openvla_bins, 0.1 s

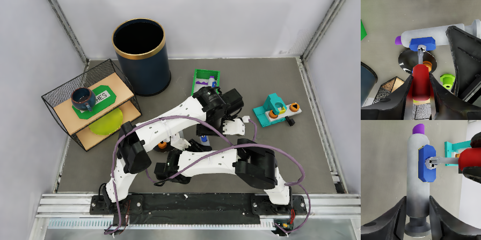R 96 112 915, 35 -52 78, 61 -51 -61, 32. L 81 38 869, 13 35 93, -10 94 -34, 22. Camera 965, -3 -48 -87

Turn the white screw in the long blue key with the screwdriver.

128 128 128 128 128 128 0 128 128 128 128 128 128 0
